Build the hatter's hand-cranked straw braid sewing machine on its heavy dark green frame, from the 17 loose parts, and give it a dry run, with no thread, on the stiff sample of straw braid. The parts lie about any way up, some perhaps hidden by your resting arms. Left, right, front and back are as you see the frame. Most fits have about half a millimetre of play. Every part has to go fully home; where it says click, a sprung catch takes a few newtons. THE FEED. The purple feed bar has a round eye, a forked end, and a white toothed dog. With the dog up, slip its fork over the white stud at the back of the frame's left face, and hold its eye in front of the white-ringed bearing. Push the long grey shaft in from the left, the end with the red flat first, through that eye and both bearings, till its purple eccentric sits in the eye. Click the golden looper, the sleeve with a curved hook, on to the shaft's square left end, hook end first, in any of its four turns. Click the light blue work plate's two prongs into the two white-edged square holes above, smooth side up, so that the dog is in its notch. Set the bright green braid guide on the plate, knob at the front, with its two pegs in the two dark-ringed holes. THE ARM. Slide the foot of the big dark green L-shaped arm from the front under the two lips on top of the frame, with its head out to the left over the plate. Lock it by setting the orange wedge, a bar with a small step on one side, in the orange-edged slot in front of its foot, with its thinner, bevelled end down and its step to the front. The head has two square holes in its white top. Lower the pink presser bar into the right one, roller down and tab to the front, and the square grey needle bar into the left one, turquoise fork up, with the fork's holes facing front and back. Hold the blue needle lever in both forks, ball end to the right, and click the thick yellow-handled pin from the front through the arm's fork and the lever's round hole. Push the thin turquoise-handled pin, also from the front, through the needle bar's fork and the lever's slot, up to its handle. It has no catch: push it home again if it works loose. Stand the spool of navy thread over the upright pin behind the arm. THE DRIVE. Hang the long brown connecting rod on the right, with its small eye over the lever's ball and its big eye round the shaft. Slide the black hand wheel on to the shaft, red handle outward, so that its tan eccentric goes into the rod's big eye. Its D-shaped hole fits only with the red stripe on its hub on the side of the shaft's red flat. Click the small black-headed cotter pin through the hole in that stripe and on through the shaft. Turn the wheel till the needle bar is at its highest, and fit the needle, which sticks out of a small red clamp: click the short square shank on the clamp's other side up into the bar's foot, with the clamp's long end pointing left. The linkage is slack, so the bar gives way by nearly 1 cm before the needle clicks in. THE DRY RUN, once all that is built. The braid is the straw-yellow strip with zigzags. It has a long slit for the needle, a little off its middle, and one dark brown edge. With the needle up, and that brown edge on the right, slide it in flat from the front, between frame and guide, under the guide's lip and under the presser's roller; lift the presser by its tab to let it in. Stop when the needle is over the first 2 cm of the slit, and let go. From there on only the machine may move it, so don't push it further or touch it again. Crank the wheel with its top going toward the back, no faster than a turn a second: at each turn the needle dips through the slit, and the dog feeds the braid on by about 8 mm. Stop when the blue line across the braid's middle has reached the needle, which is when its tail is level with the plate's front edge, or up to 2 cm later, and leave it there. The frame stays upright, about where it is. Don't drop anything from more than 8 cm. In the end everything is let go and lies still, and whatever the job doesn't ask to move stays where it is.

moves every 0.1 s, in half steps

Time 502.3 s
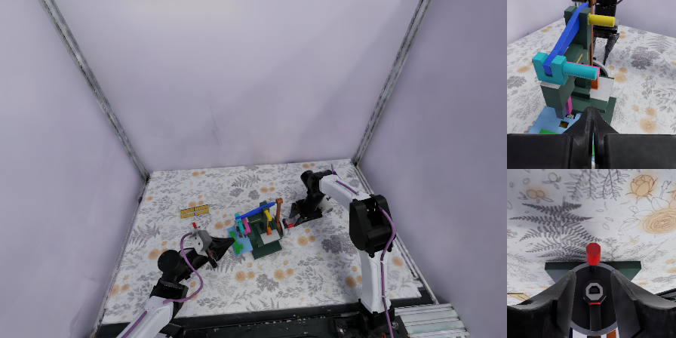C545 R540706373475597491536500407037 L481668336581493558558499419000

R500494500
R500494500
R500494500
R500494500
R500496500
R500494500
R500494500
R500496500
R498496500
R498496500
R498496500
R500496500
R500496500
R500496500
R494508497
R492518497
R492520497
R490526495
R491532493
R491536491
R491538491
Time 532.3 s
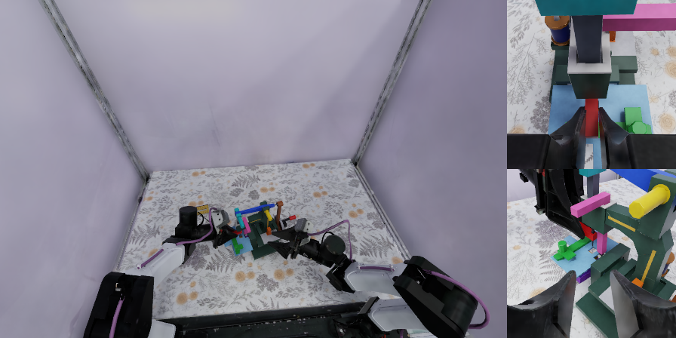C545 R512674341409491540541498591036 L482688352590530533534501406011

hold
hold
L498496502
L498496502
L498496502
L498496502
L498496502
L498496502
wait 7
L500498500
L498494500
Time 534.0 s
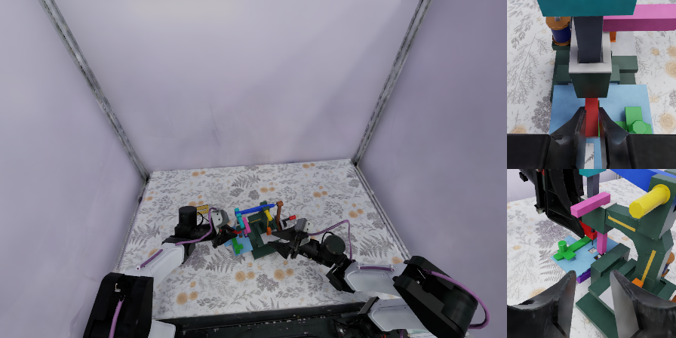C545 R512674341409491540541498591036 L482687352589530533534502406011

L498494500
L500496500
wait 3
L500496502502498498490
L502490502504498496490
L502484504507498493490
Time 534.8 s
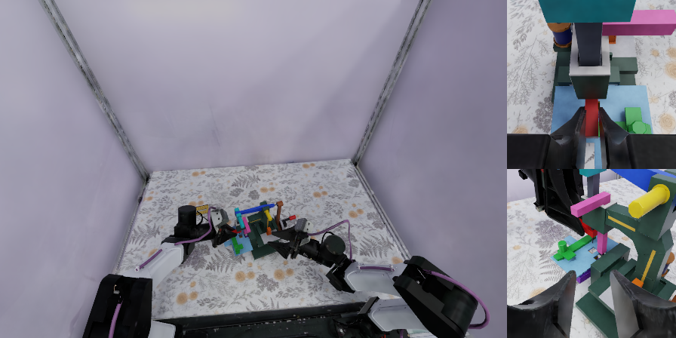C545 R512674341409491540541498591036 L482686352590529533534503406011

L502478504507498491490
L502484502505498492490
L500486502505498494490
L500486502507498495490
L500484504509498495490
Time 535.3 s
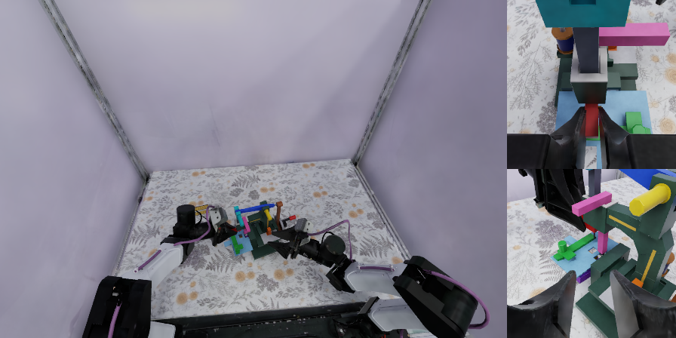C545 R512674341409491540541498591036 L482683353590527534535503406011

L501482506511498495490
L501482506510498497490
L501478508512498497490
L501474510514498497490
L501470510514498497490
L501466512516498496490
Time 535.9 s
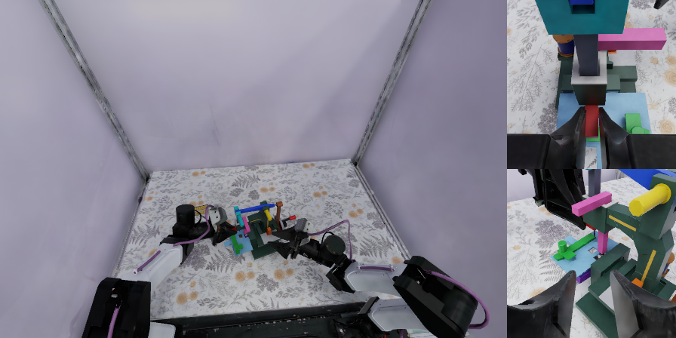C545 R512674341409491540541498591036 L482683353590526534534503406011

L501464514516498496490
L500460516518498496490
L502456518520498496490
L502452518522498496490
L502448520524498496490
L502444520524500496490
L502440522526498496490
L502434522529500495490
L500500500500500500490
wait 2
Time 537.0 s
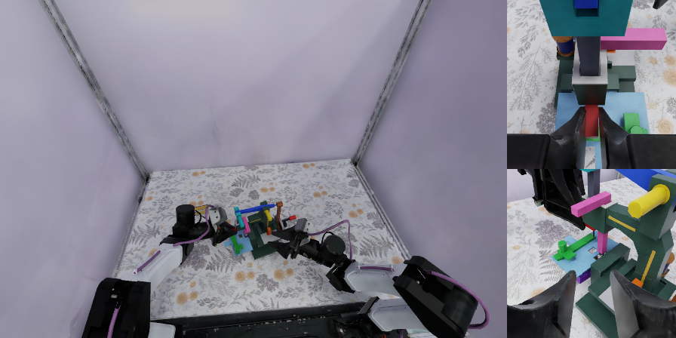C545 R512674341409491540541498591036 L482683353590526534535502406011

L500496502
L500496502
L500496502
L500496502502500500534
L500496502502500500534
L500496502502500500531
hold
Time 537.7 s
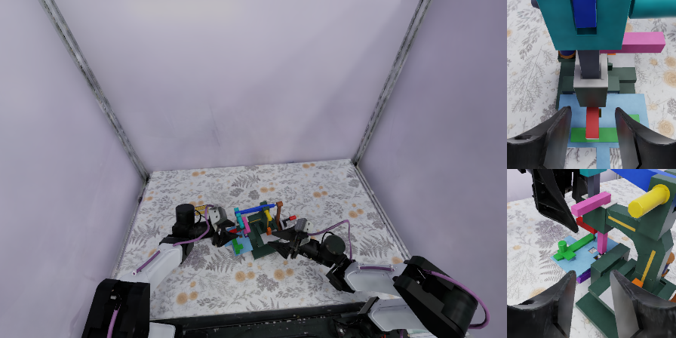C545 R512674341409491540541498591036 L482682353590526534534503406044

L490500497
L478498494
L459492484
L444490475
L432492496468488499540
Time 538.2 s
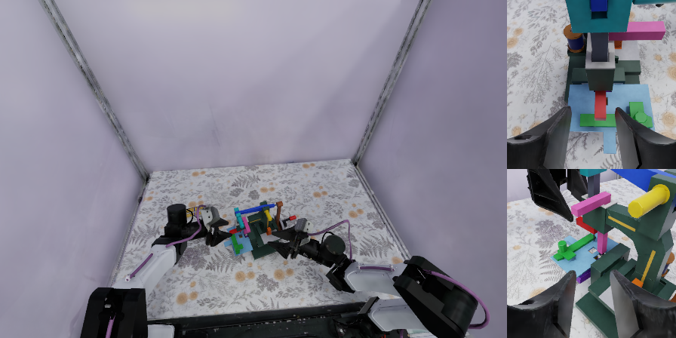C545 R512674341409491540541498591036 L475679353589525537537506407050

L426500517438474496540
L428510543402456491531
L431534552375440486505
L433554552355426482500
L433560550349416482500
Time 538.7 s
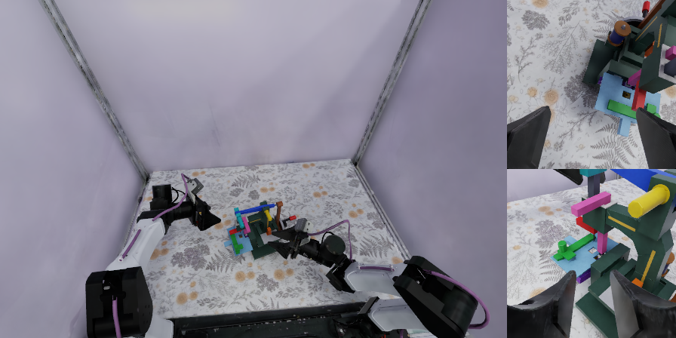C545 R512674341409491540541498591036 L461673367580538546559465427086

L431560546349406480500
L432560544353400482500
L430564540357392482500
L430566538361386483500
L428572535367380485500
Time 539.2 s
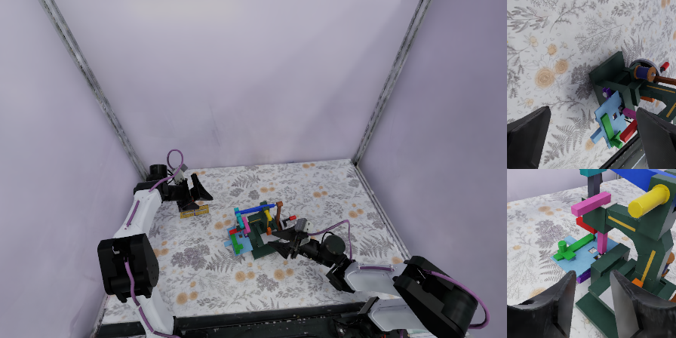C545 R512674341409491540541498591036 L448676381559565548571430506086

L425576533371374488500
L419584528378370492500
L415588524382366497500
L408596515389360503500
L403600509395358508500
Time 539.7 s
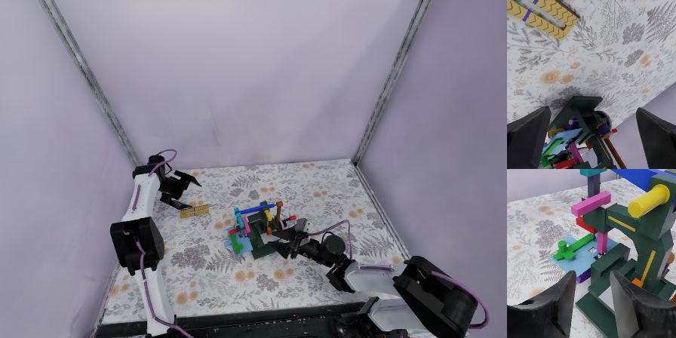C545 R512674341409491540541498591036 L434685393533587536533453582086

L398606492402354515500
L393608484408354519500
L400604470421370525500
L409596463433386526500
L438584454448420521500
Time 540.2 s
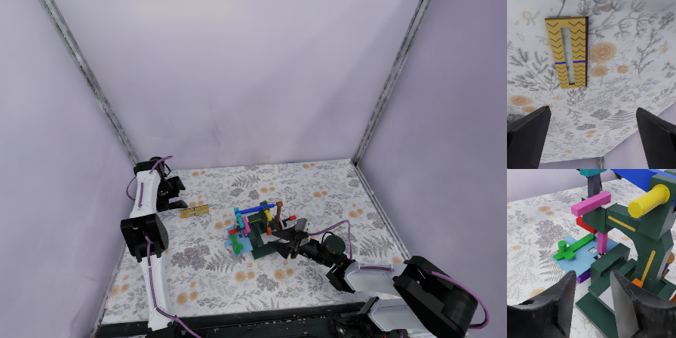C545 R512674341409491540541498591036 L418697397508598516467488594086

L460566458460450516500
L475552465473472511500
L483546468475482510500
L487546469477488508500
L487546469477490508500
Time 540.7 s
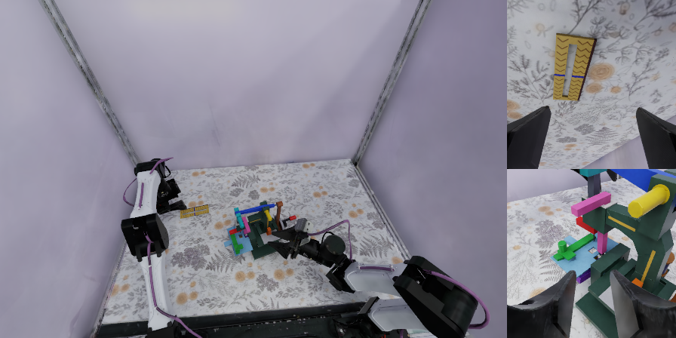C545 R512674341409491540541498591036 L416699396504599512454491588086

L489546469477492506500
L489546467477494506500
L493544469478496504500
L495536473482496502500
L498522482488498501500
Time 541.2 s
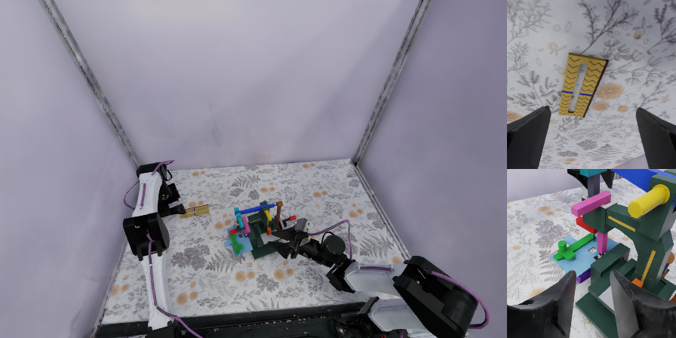C545 R512674341409491540541498591036 L414705393501600503452498588086

L499502492
L500492498
L502492502
L502492504
L502492504
L502492504
L502492504
L502492504
L502492504
L502492504
L502492504
L502492504
L500492504
L502492504
L502492504
L502492504
L500502504
L499510506504502500500
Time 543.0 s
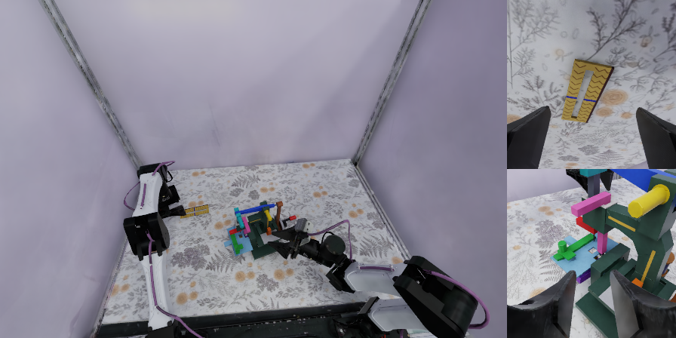C545 R512674341409491540541498591036 L414706392501600501451500587086

L500526504
L500536502
L500530504
L499524508506502503500
L499516510508502503500
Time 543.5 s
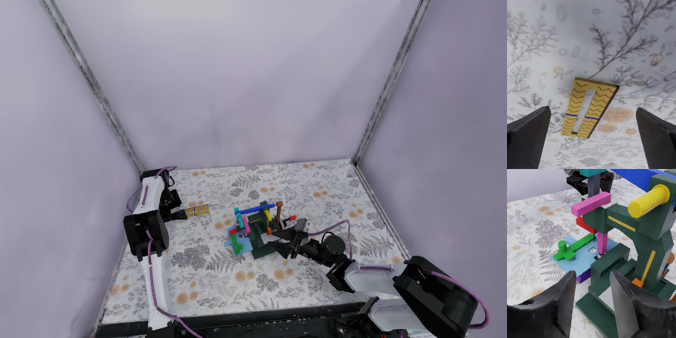C545 R512674341409491540541498591036 L414713391501600500451501587086

L499512508508502503500
L499510508506502501500
L499508508
L501510506
L502518500
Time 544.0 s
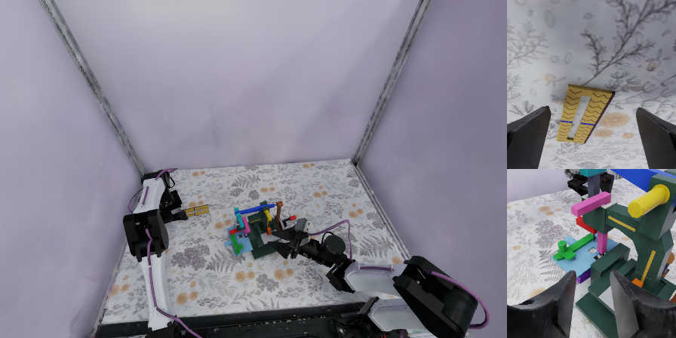C545 R512674341409491540541498591036 L414715392501600503451498587086

L502516498
L502510498
hold
hold
hold
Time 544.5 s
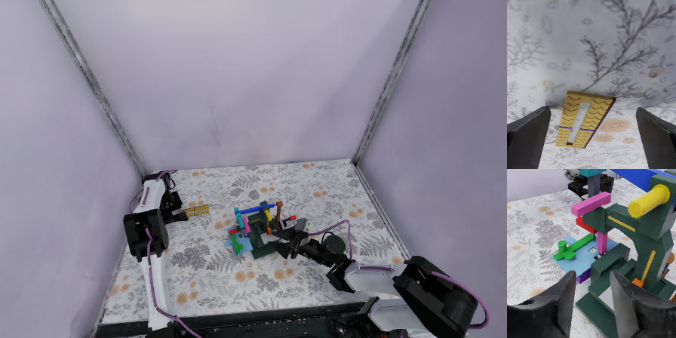C545 R512674341409491540541498591036 L414717392501600503451498587086

hold
hold
hold
L500496500
L500496502
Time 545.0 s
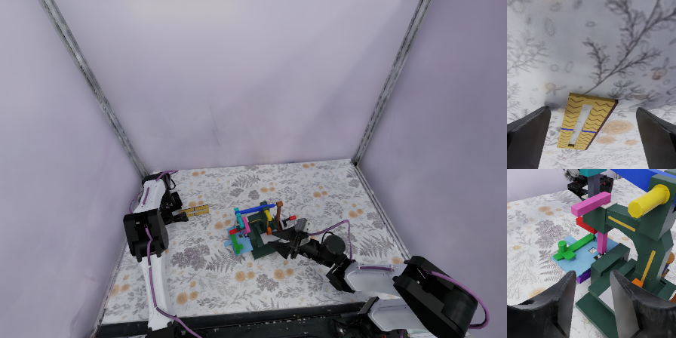C545 R512674341409491540541498591036 L414717392501600502452498588086

hold
hold
hold
L500500500500500500460
L500500500500500500460
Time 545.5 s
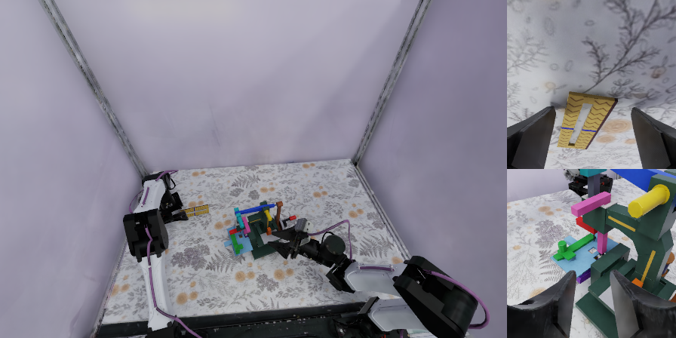C545 R512674341409491540541498591036 L414717392501600503452498588062

L500500500500500500460
L500500500500500500460
L500500500500500500460
L500500500500500502470
L500500500500500502492
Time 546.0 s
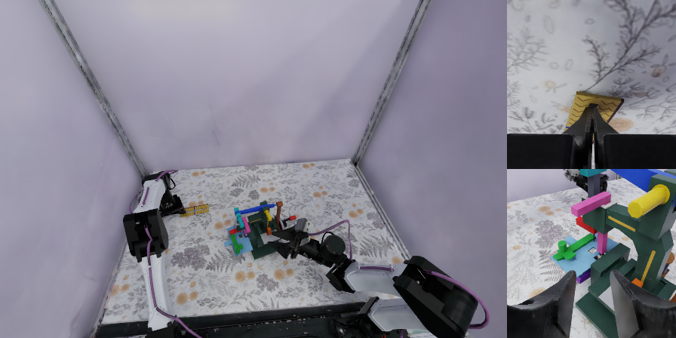C545 R512674341409491540541498591036 L414717392501600503452498588000

hold
hold
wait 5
L498500500500498500540
L498500500500498500540
L500500500500498500540
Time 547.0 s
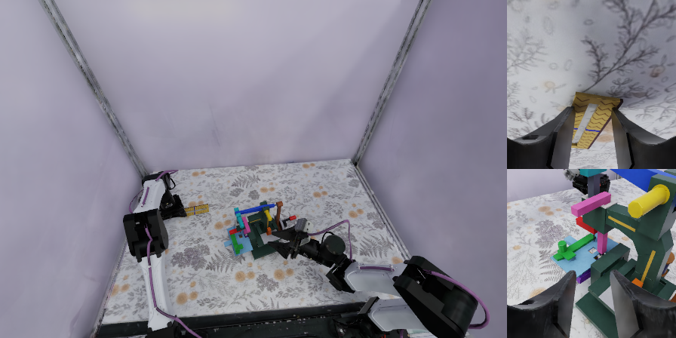C545 R512674341409491540541498591036 L414717392501600503452498588039

L500500500500500500540
L500502500500500500540
L500502498500500500533
L500502500500500500511
L500500500500500500505
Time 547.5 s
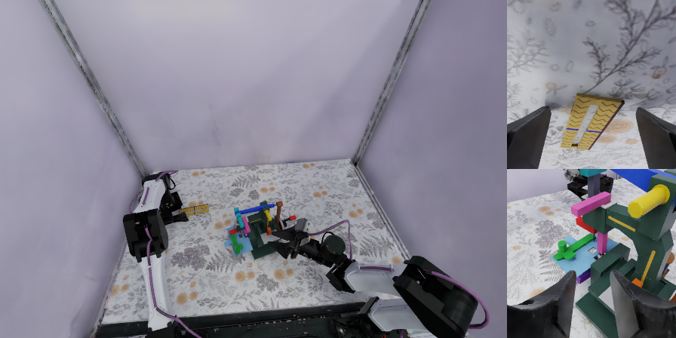C545 R512674341409491540541498591036 L414717391501600503452498588086

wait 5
L502470500
L502444498498500500500
L502416498
L503404494
L506446480488498499500
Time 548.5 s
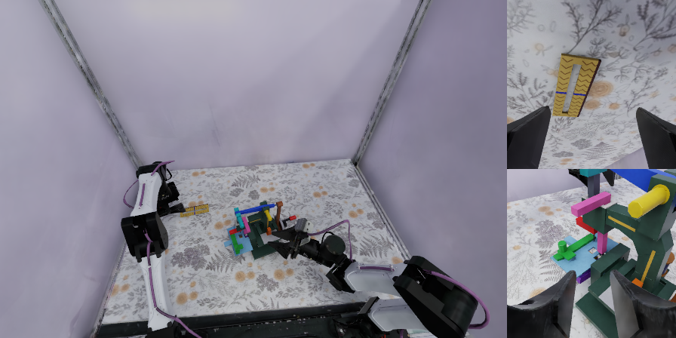C545 R512674341409491540541498591036 L413701396498599511452489587086

L509494469480498496500
L509544465474498494500
L509568471476498494500
L506570482480498494500
L505564486484498496500
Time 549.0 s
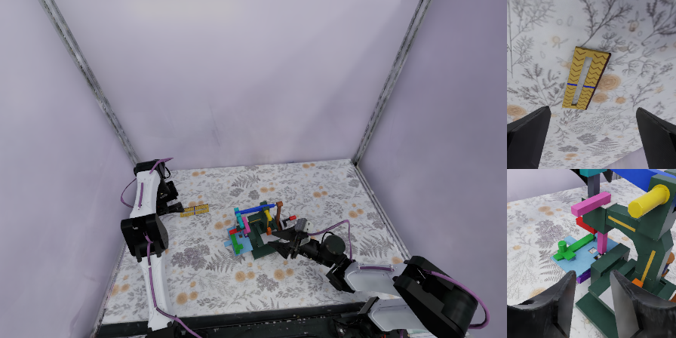C545 R512674341409491540541498591036 L414699392499600506452495588086

L503546494490498497500
L502544496490498497500
L502538496492498497500
L502534498492500497500
L502534498492500497500
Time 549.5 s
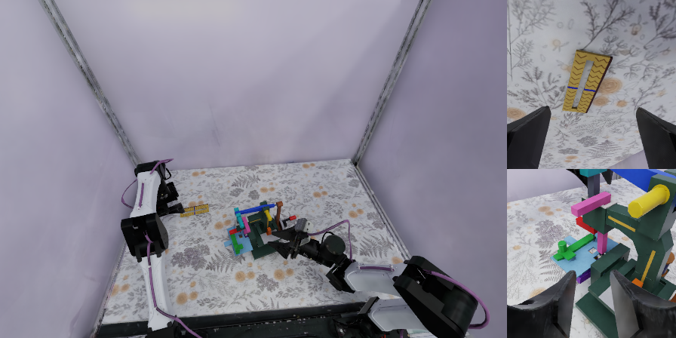C545 R512674341409491540541498591036 L414701392499600505452495588086

L502532496492500497500
L502530496492500497500
L502520498
L502510498
hold
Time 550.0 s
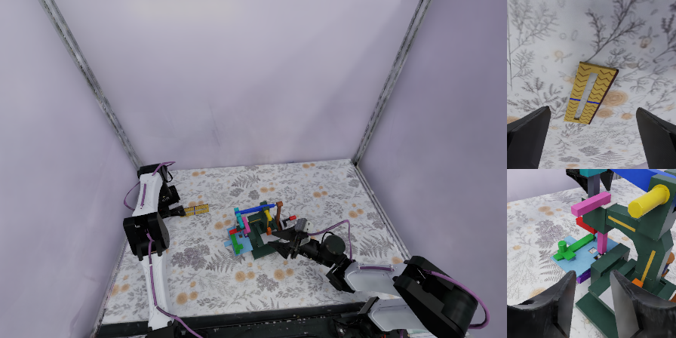C545 R512674341409491540541498591036 L414706391500600501452499588086

L502490500
L502490500
L502490500
L502490500
L502490500
L502490500
L502492500
L502492500
L502494500
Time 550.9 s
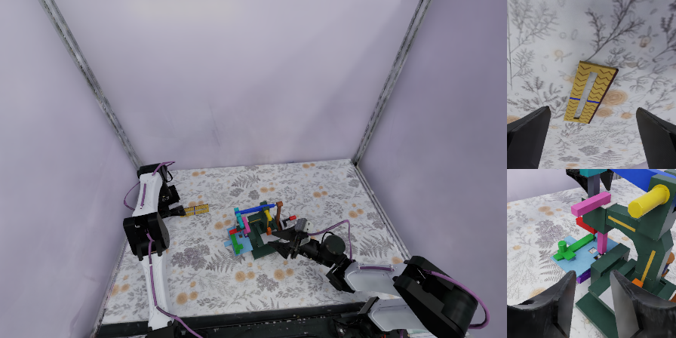C545 R512674341409491540541498591036 L414705391500600501452499588086

L502494500
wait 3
L510484503507500491500
L520472504512500479500
L537458508519502466500
L551446511528504454500
